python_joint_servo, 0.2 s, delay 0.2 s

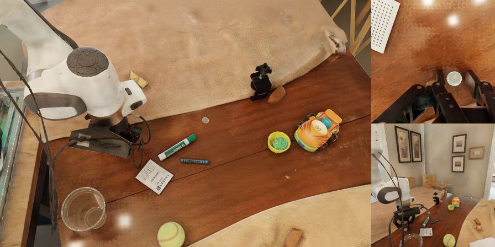R joints 12 12 -5 -158 3 169 -70, 379 41 14, -1 -1 -100, -97 25 0, 35. Camera 534 -313 785, 3 46 -89, 100 -6 0
arm.servo_j([0.205, 0.211, -0.080, -2.750, 0.046, 2.953, -1.219])
arm.gripper.move(0.035)

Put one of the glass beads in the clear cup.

arm.servo_j([0.190, 0.238, -0.058, -2.744, 0.071, 2.980, -1.236])
arm.gripper.move(0.031)
